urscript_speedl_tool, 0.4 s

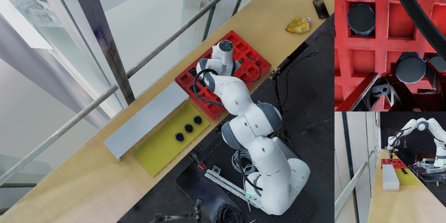R 286 1382 629, 1 100 2, -70 2 -71, 48. Camera 1466, 1 96 28, 100 -1 0

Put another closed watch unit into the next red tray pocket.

speedl(in_tool([-0.004, -0.015, 0.024, 0.00, 0.00, 0.00]), a=5)
rq_move(233)
